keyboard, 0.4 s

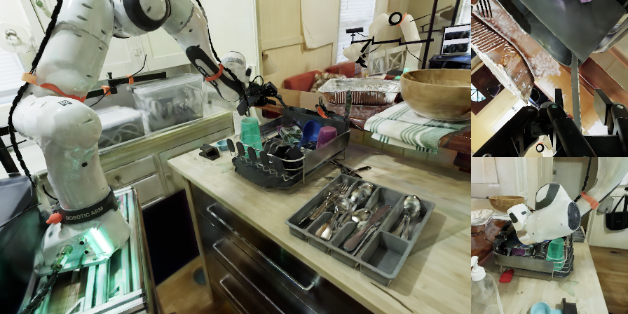R 154 293 1128, 83 47 31, -56 68 48, 34. Camera 495, -4 44 90, 100 10 0

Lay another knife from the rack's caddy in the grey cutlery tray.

> d4 f2 w2 x1
